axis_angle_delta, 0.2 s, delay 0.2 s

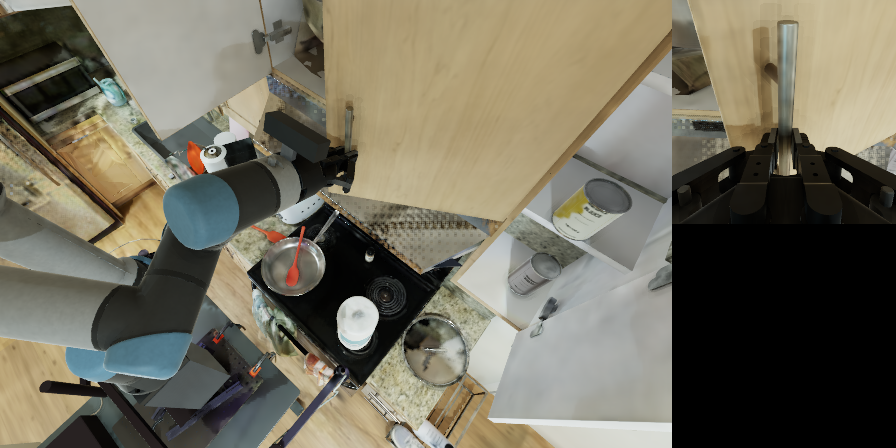R 532 -223 1048, 91 0 -41, 0 -100 0, 12. Camera 228 -460 1444, 40 34 -85, 64 -76 0

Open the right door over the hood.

position: -2.8 -2.1 -0.3; rotation: 0.04 0.07 1.00 5.8; gripper: 0.0
